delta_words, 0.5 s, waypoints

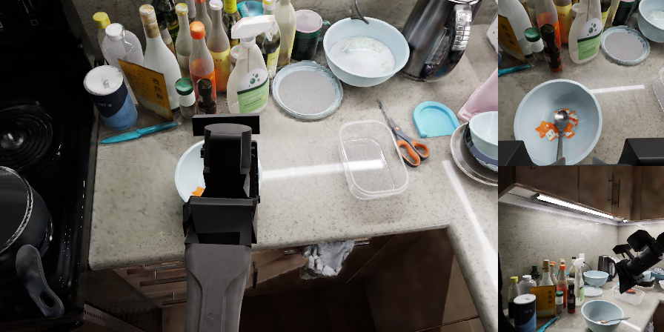R -16 587 288, 3 69 72, 100 -5 1, 31. Camera 778, 1 87 49, 100 -1 0

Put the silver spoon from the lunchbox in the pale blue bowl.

R right 1 near 9 tipnear 1 tipleft 1 close 1
